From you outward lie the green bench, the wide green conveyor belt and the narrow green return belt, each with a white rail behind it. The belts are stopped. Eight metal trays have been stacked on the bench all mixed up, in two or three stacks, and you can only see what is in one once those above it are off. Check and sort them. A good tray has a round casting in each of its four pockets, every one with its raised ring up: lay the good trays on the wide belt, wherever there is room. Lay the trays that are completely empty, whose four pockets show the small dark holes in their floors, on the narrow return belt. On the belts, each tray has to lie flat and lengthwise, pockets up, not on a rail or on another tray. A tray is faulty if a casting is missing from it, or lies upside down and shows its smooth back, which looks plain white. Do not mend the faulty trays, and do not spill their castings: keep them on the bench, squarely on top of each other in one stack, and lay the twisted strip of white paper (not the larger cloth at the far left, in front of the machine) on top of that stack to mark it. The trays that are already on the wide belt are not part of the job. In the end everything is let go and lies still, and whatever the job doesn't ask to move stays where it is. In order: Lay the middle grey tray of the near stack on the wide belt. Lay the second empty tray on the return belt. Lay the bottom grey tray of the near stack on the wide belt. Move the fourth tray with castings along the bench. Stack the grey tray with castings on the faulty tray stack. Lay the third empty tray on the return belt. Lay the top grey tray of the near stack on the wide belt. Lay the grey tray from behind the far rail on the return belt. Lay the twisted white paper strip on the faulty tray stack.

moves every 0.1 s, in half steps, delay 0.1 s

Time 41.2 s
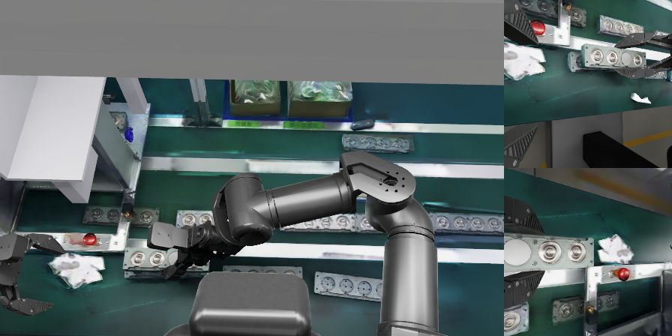C563 R452762320443582500500500600054e568683326 L399746303550587498497499400108e374679224

R630512488
R634510483
R636510482
R636510482
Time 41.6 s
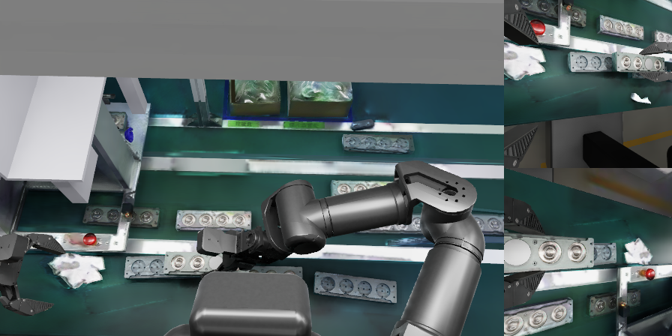C563 R477764318443582500500499600054e592682319 L399746303550587498497499400108e374679224

R633514484
R628518485
R592542487
R558564489
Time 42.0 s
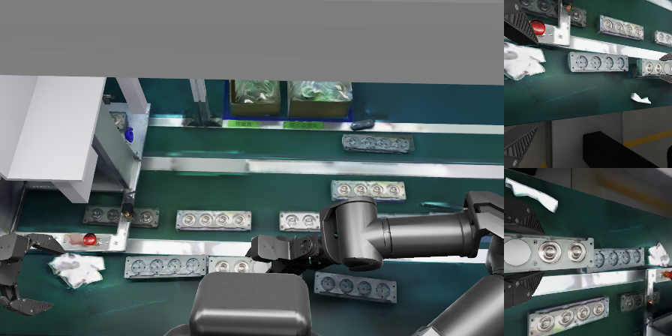C563 R503767317443583501500499600054e615681303 L399746303550587498497499400108e374679224

R528560484
R514548485495502499490
R501522490
R500510493
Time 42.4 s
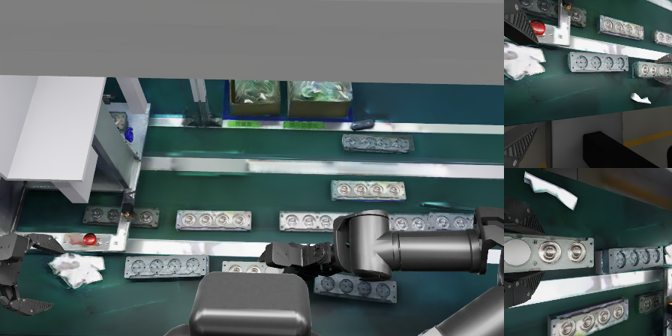C563 R508777316444583501501499600054e619684298 L399746303550587498497499400108e374679224

R500502496
R499502494
R499502494
R499502494
R499502494
R500502496
hold
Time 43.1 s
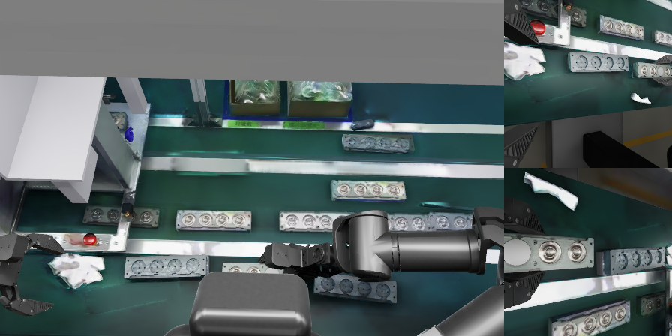C563 R508777315444583500501500600054e619684298 L399746303550587498497499400108e374679224

hold
hold
R499500498500500500515
R500500500500500500515
R502502499500500500512
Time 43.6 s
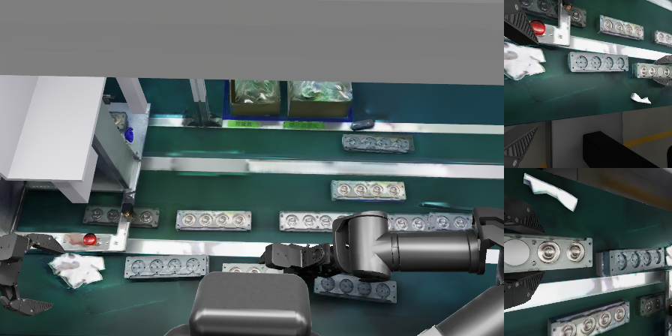C563 R508777315443582500501500600055e619684298 L399746303550587498497499400108e374679224

R505504501499500498506
R504504500
R504504502
hold
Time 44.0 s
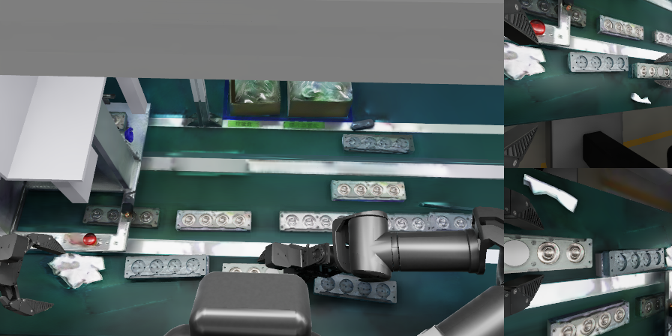C563 R508777315443582500500501600068e619684298 L399746303550587498497499400108e374679224

hold
R502480499
R500458500
R480438505503500501510
R463432508502500499510
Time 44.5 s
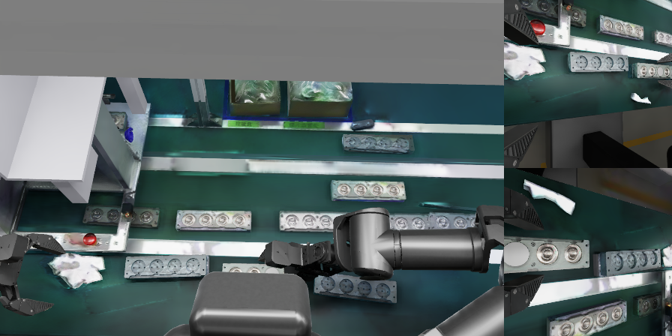C563 R508772314444583500501501600069e618682299 L399746303550587498497499400108e374679224

R421452512503496498508
R390476518504494495500
R374492514501492495500
R369494517500492496500
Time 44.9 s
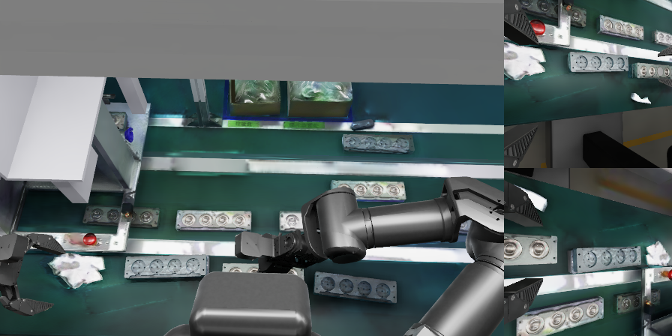C563 R491765317447585500500500600077e603679313 L399746303550587498497499400108e374679224

R374504514500494496500
R380512513502496496500
R416524503
R449530500
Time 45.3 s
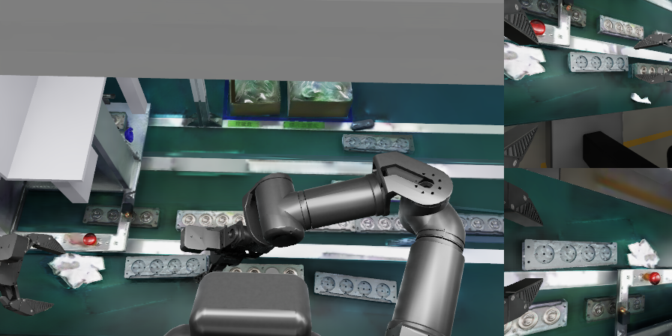C563 R467766320449586498496500600077e578680325 L399746303550587498497499400108e374679224

R478522502
R492508498
hold
hold
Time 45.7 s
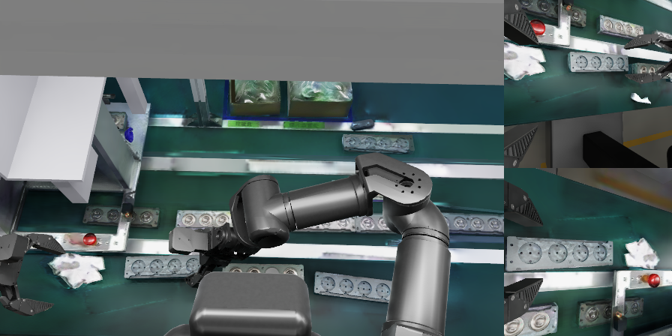C563 R463769320450586498496500600077e572683326 L399746303550587498497499400108e374679224

hold
R488520500
R479538501500498500500
R479544496
R479540496
R488524495497500499462
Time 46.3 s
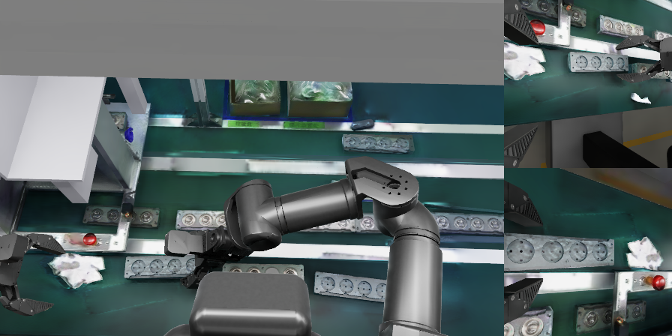C563 R459776321449586498495499600077e569686326 L399746303550587498497499400108e374679224

R497508495497500499462
R500500500500500500470
R499500498500500500487
R499500498500500500487
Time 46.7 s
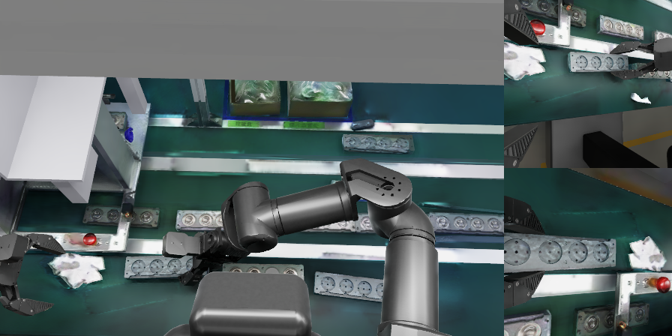C563 R458778320450586498495500600054e567688326 L399746303550587498497499400108e374679224

R499500498500500500487
R499480498
R499460498
R497444502
R496440509e510482501
R496460509e509492499
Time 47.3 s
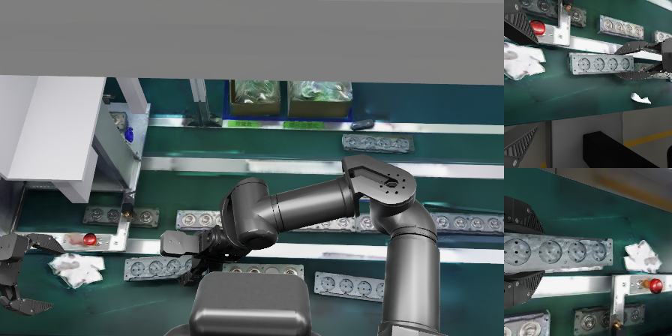C563 R459772319451587497495501600054e567685326 L399746303550587498497499400108e374679224

R494482506
R497494502
R497494502
R497494502
R497494502
R497496502
R498496501
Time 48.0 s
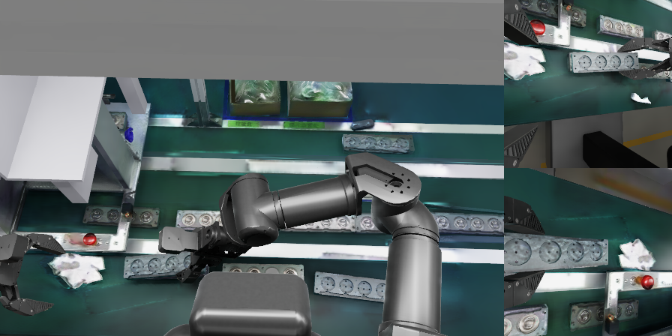C563 R458768320450587497495500600054e568684326 L399746303550587498497499400108e374679224

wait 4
R509496523
R518492545504500502490
R533488592508502505490
R548488616508504505490
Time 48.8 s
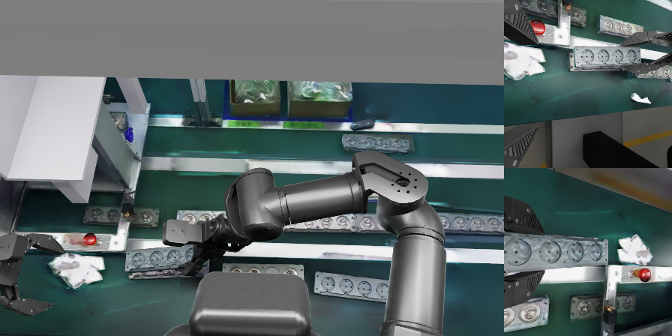C563 R460767326448586498494499600054e571683326 L399746303550587498497499400108e374679224

R557490636512506505490
R557492636512504505490
R558500633509504504490
R559504635509504504490
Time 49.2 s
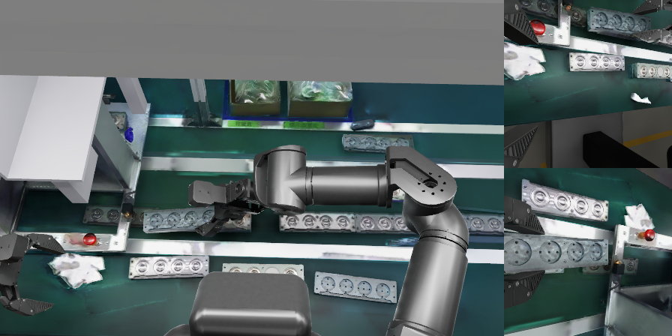C563 R470764352445583505496492600054e581679324 L399746303550587498497499400108e374679224

R559508635509504504490
R559512635509506504490
R559514635510506506490
R559518632508504505490
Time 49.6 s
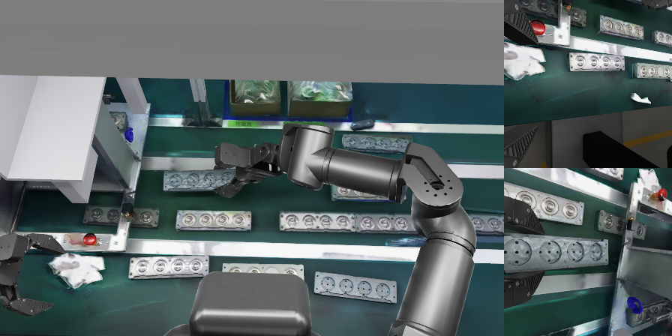C563 R480764379441580511498484599054e584681323 L399746303550587498497499400108e374679224

R557518629508504505490
R554516626509504504490
R543532600506504503490
R532546581505504504490
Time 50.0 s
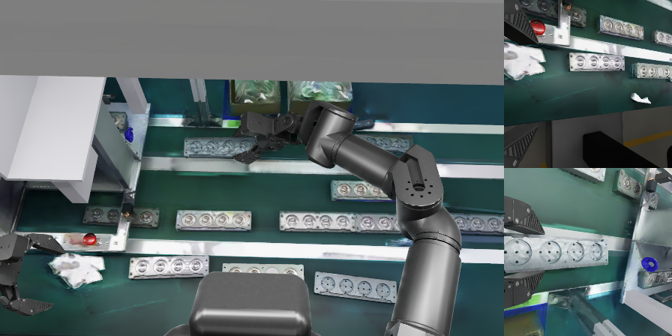C563 R491767402438577516499479598054e579686324 L399746303550587498497499400108e374679224

R515562542
R508568518
R501550502
R498532501
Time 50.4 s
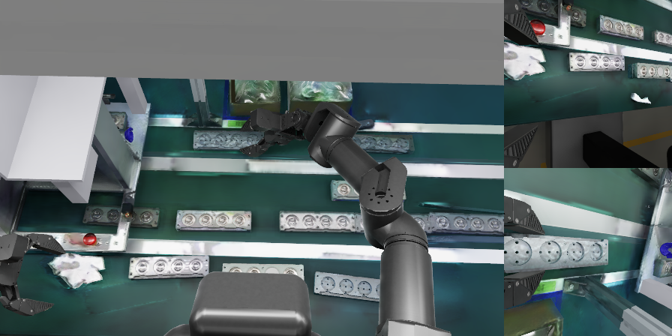C563 R495778413437576519501476597054e565697324 L399746303550587498497499400108e374679224

R499512503
R497504499e502502499
Re509498499
hold
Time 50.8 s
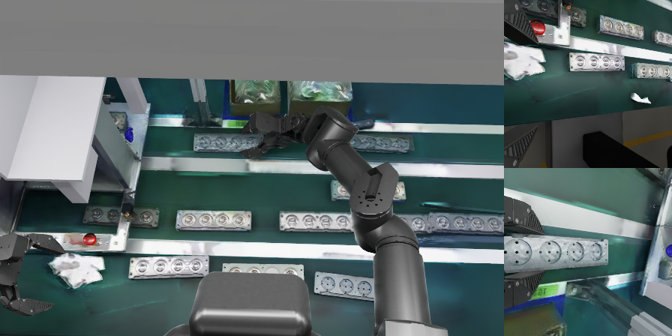C563 R495780413437576519500476597054e562700323 L399746303550587498497499400108e374679224

R504502502
R503502501
hold
hold
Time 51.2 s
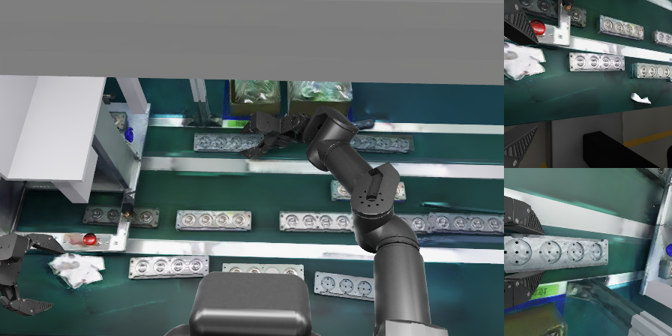C563 R495780413437576519501477597054e562700323 L399746303550587498497499400108e374679224

hold
hold
hold
R501500502502500499515
R501500502502500499515
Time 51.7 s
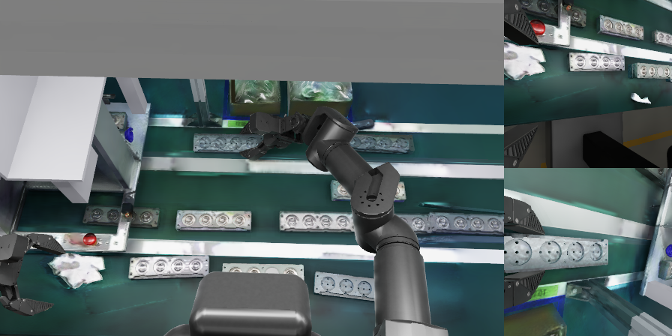C563 R495780413437576519501477597054e562700323 L399746303550587498497499400108e374679224

R500502500500500500512
R502506496499500498506
R499508494
R501504497
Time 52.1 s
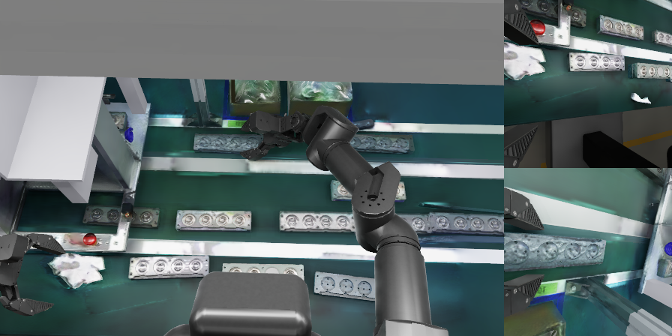C563 R494780413437575519501476597067e563699323 L399746303550587498497499400108e374679224

R503502501
hold
R502486499
R502468499
R496442489500500500510
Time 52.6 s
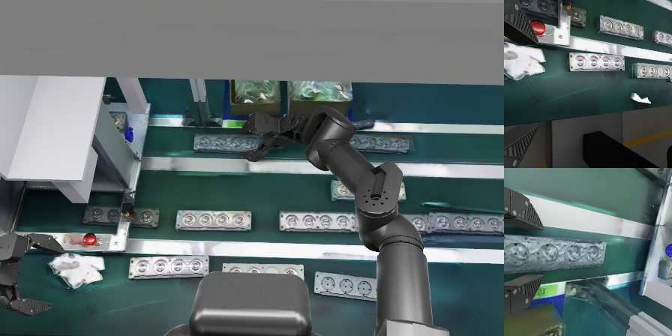C563 R495779413438576519501476597068e565698323 L399746303550587498497499400108e374679224

R488428477498500501510
R472446440496496500508
R462472411495496499500
R450492381492496498500
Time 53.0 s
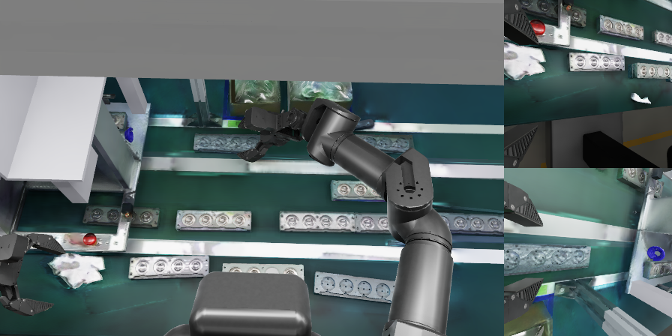C563 R492769405438577518502478598077e577689324 L399746303550587498497499400108e374679224

R448496373492496498500
R445498368491494496500
R448500368489494497500
R446498369490496499500
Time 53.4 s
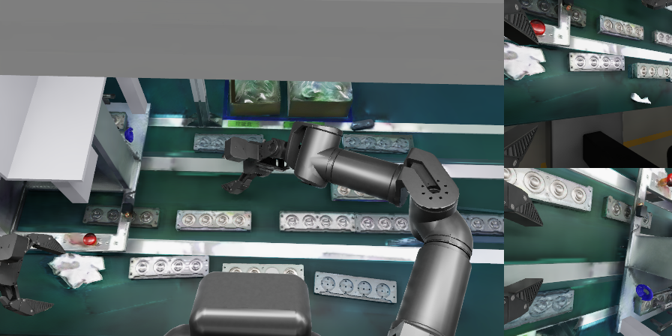C563 R481769380440579512500485599077e584685323 L399746303550587498497499400108e374679224

R447498371491496496500
R445496368491494496500
R442496367492494498500
R444498366490496499500
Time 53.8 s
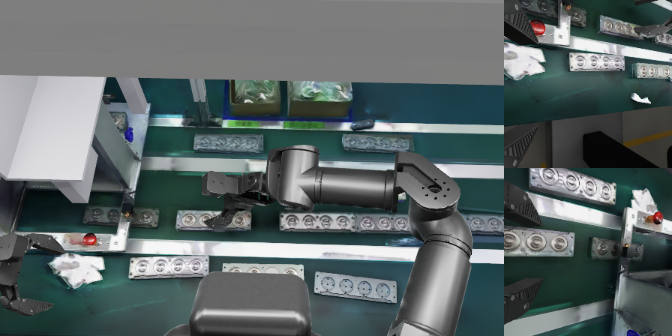C563 R471769354442581506498491600077e583684323 L399746303550587498497499400108e374679224

R443500364489496497500
R441506372490494499500
R439512378490494499500
R451526417494496497500
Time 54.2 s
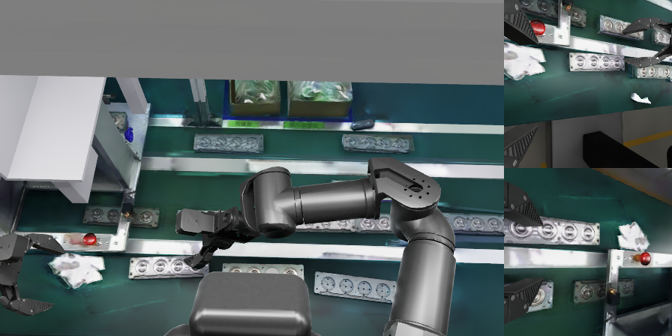C563 R460770329443582500497498600077e576688324 L399746303550587498497499400108e374679224

R458532453
R481524483
R494508490
hold
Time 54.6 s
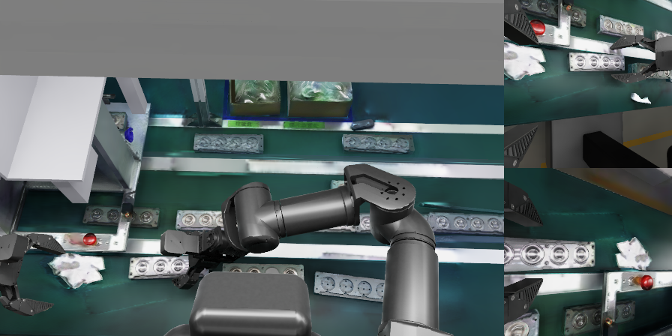C563 R454775320444583497495500600077e568693325 L399746303550587498497499400108e374679224

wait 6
R487520501
R474538504
R475548496
R475544494
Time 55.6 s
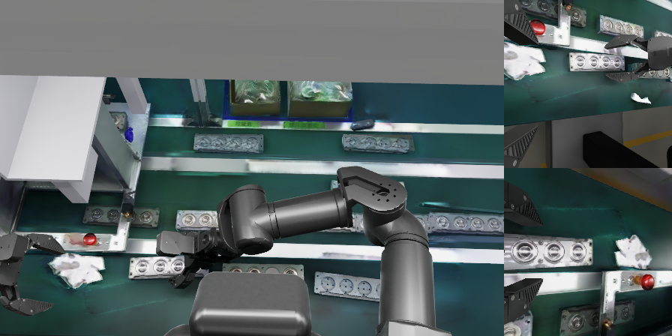C563 R450779321444583498495499600077e565695324 L399746303550587498497499400108e374679224

R487526494497500499462
R497510495497498499462
R500504500500500500470
R502502499500500500488e503510498
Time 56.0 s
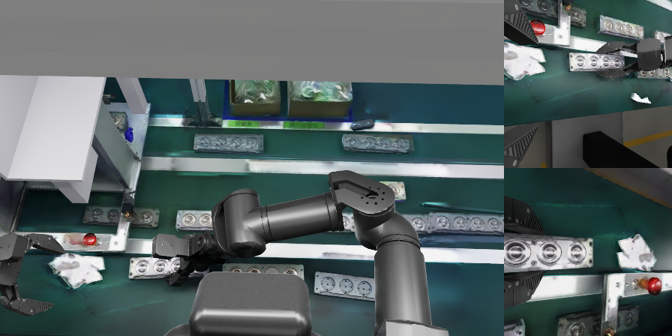C563 R448783321444583497495500600054e562698324 L399746303550587498497499400108e374679224

R502502499500500500487
R501502497500500500487
R502482499
R502462499
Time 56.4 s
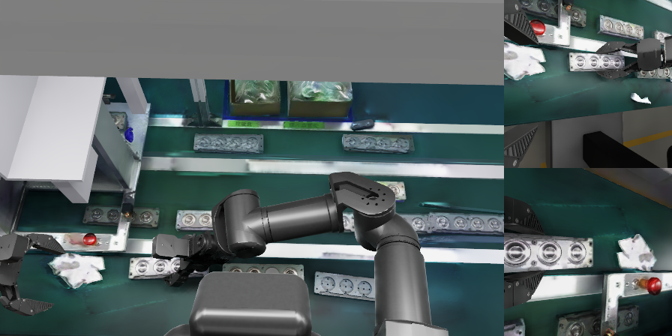C563 R448783321444583497495500600054e562698324 L399746303550587498497499400108e374679224

R497446502
R492438510
R495458508
R495478508
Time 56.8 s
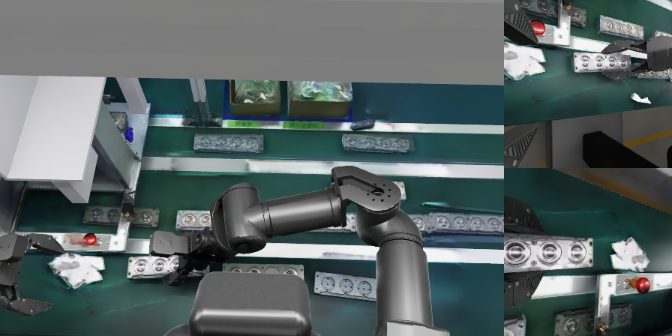C563 R448775320445583497495501600054e563695325 L399746303550587498497499400108e374679224

R498492504
R496492505
R496492505
R498492504
R498492504
R498496501
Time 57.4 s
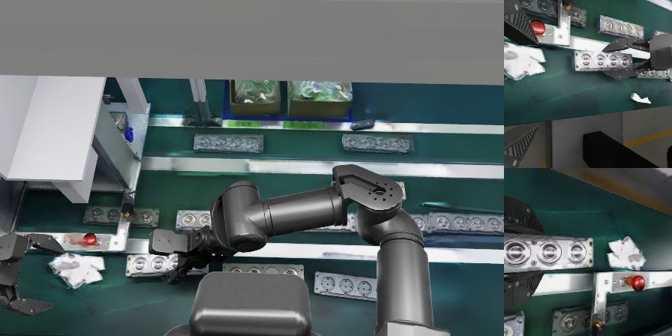C563 R448774320444583497495500600054e563694325 L399746303550587498497499400108e374679224

hold
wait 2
R506496522
R514496543
R528494586501504502490
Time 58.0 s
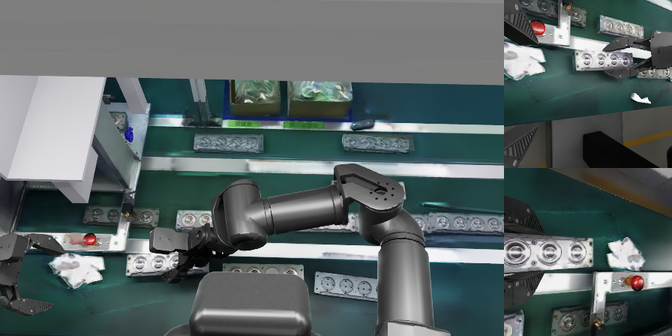C563 R449773322444583496494501600054e564693325 L399746303550587498497499400108e374679224

R540494611
R551496630502508499490
R555496632502508499490
R557500629502506499490
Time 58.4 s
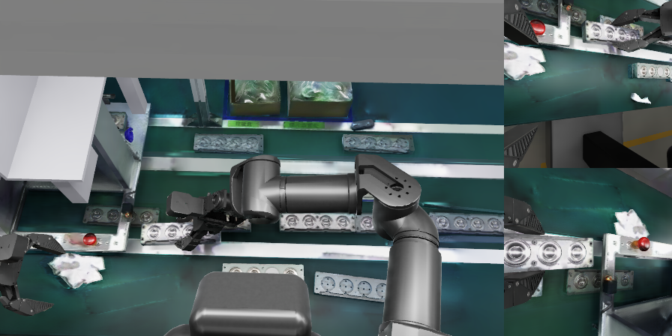C563 R456772344443582497496501600054e570689326 L399746303550587498497499400108e374679224

R560506629502506499490
R560512625502506499490
R560516620500506500490
R546540589
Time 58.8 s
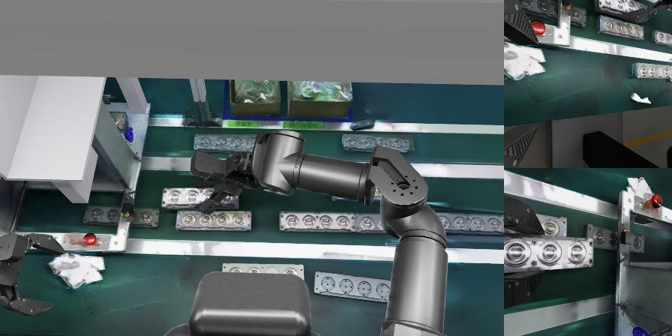C563 R468773368443582499499500600054e572687325 L399746303550587498497499400108e374679224

R529564557
R510564513
R502548499
R496522498
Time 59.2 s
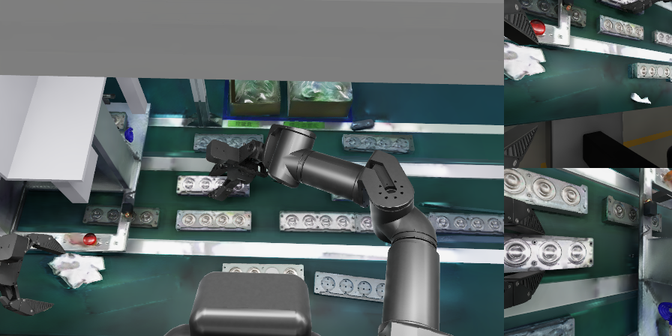C563 R473783379444583500500500600054e569692325 L399746303550587498497499400108e374679224

R499510498
hold
hold
hold
